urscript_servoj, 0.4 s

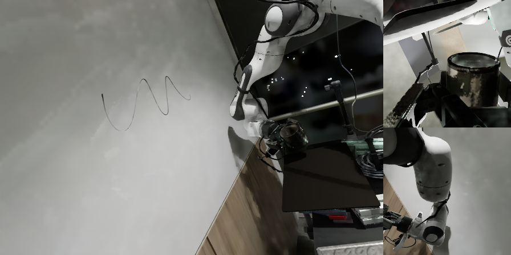R joints -44 55 16 -93 14 64 -139, 343 -78 135, -68 73 -7, -70 -63 34, 62. Camera 216 595 444, 61 -78 -18, -76 -49 -43
servoj([-0.7607, 0.9660, 0.2868, -1.6296, 0.2399, 1.1181, -2.4344])
rq_move(76)

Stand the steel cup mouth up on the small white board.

servoj([-0.8664, 1.1273, 0.4048, -1.5876, 0.2157, 1.1440, -2.6847])
rq_move(193)
